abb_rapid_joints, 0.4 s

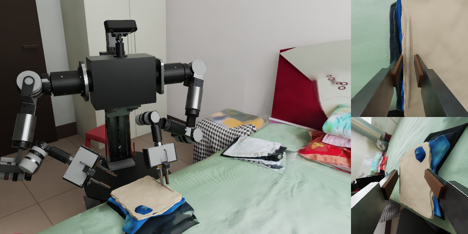R joints 118 -73 -97 -102 64 78 24, 563 -195 186, 45 76 -47, 23 -61 -76, 45. L joints -118 -112 158 -90 3 112 -79, 552 41 105, 38 0 -93, 16 -98 6, 18. Torso joints 328. Base. Camera 1530 -365 798, -85 40 -34, 42 91 0
T_ROB_R: MoveAbsJ [118.3,-72.9,-97.3,-102.2,64.1,78.4,23.9], vmax, fine, tool0;
T_ROB_R: g_MoveTo 45.4;
T_ROB_L: MoveAbsJ [-117.8,-111.8,158.1,-89.9,3.0,112.4,-78.7], vmax, fine, tool0;
T_ROB_L: g_MoveTo 18.4;
Set_torso [328.4];
Set_base [0.0,0.0,0.0];

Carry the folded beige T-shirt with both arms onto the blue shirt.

T_ROB_R: MoveAbsJ [120.2,-72.5,-96.5,-103.3,64.5,80.4,25.6], vmax, fine, tool0;
T_ROB_R: g_MoveTo 44.6;
T_ROB_L: MoveAbsJ [-118.8,-111.6,156.8,-98.5,2.2,118.5,-78.1], vmax, fine, tool0;
T_ROB_L: g_MoveTo 18.9;
